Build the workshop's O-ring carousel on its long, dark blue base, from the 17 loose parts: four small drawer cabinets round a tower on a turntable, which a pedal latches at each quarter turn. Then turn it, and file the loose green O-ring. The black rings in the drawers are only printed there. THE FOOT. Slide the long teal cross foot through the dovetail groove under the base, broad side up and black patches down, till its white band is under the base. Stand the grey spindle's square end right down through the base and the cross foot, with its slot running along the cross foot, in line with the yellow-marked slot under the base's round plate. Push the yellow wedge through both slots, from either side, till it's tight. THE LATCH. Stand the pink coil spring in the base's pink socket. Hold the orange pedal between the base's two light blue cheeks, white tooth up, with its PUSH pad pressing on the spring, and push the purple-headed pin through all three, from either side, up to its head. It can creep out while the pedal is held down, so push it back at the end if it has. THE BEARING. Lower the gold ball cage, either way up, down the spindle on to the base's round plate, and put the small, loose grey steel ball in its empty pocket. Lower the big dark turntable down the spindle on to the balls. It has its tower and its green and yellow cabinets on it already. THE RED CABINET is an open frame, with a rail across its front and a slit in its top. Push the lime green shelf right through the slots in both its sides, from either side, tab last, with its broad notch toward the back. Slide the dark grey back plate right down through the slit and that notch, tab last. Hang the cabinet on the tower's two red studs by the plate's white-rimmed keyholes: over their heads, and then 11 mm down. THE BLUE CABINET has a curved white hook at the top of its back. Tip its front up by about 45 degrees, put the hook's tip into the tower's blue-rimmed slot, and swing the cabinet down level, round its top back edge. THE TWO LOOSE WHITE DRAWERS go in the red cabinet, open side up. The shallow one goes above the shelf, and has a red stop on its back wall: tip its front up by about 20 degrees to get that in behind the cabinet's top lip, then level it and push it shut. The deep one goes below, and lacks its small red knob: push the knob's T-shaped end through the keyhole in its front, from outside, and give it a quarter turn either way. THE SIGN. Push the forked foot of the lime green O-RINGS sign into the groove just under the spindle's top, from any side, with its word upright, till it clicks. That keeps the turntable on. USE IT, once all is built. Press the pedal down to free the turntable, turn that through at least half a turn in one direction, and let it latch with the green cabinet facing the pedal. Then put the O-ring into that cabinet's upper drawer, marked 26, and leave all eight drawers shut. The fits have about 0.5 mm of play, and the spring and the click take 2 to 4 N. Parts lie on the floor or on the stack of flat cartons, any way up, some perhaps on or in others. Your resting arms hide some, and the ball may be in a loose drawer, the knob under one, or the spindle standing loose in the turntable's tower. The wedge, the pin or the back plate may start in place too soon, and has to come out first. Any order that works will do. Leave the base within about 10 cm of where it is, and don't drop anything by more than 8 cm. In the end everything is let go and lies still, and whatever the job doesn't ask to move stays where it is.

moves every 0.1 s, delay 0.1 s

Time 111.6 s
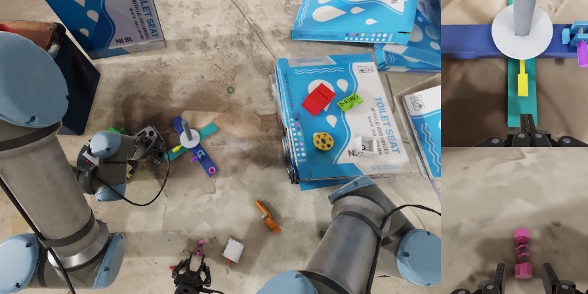C571 R482733223515571569598500479040 L445718320530593522559500419000

R501503503
R501502503
R501502502
R500502502
R500502503
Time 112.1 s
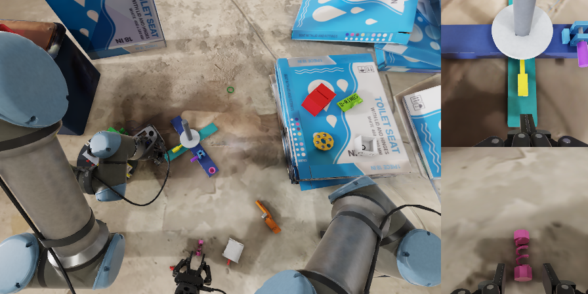C571 R482734224515571569598500479040 L445718320530593522559500419000

R500502503
R500502503
R500501502
hold
hold
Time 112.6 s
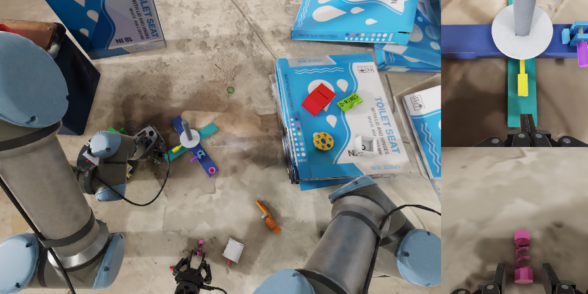C571 R482734225515571569598500479040 L445718320530593522559500419000

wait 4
R499500500500500500460
R500499499500500500460
R500499499500500500461
R500500500500500500476
R500500499500500500483
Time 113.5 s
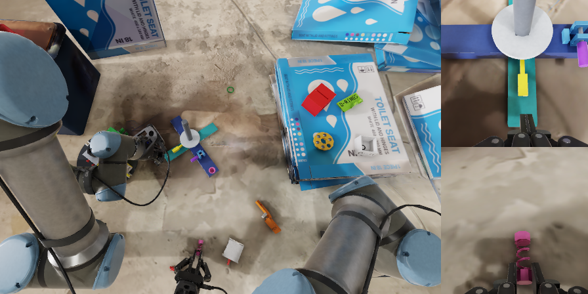C571 R482734225515571569598500479017 L445718320530593522559500419000

R500500499500500500483
R501478503499500500483
R501457506498501500490
R504446520492506501490
R506453532488510502490
R508457542484513503490
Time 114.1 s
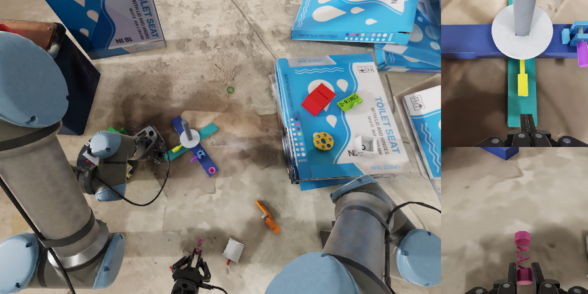C571 R483718231519576562596499473017 L445718320530593522559500419000

R508458542485512503490
R508459542484512503490
R508459542484512502490
R508459542484512502490
R508458542485513502490
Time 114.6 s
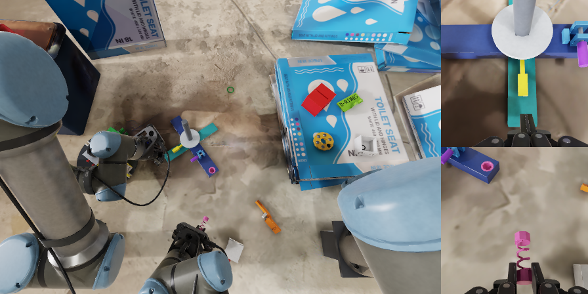C571 R487699251525590537589493456017 L445718320530593522559500419000

R508458542485513503490
R508458542484513503490
R508458542484512503490
R507458542484512503490
R504473527490507502490
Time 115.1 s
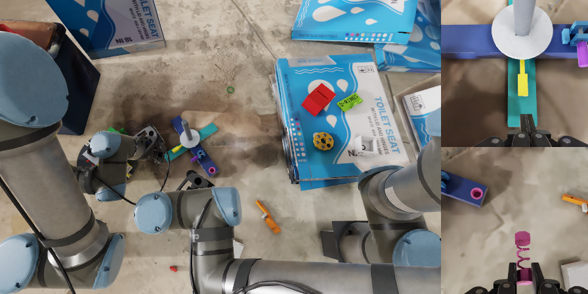C571 R490682268526596511580485442017 L445718320530593522559500419000

R502489511496503501490
hold
hold
hold
hold
